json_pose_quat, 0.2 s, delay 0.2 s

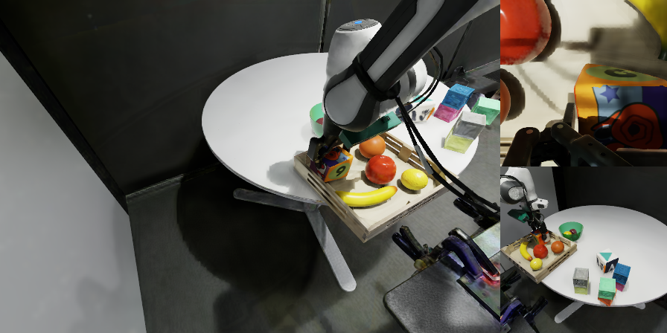R 512 160 57, 0 -2 -100, 0 100 -2, 88. Camera 145 538 554, 66 -25 -71, -42 -90 -8
{"arm": {"position": [0.512, 0.160, 0.057], "rotation": [0.001, 0.002, 1.000, -0.012], "gripper": 0.088}}

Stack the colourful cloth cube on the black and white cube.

{"arm": {"position": [0.517, 0.160, 0.053], "rotation": [0.000, -0.005, 1.000, -0.004], "gripper": 0.045}}
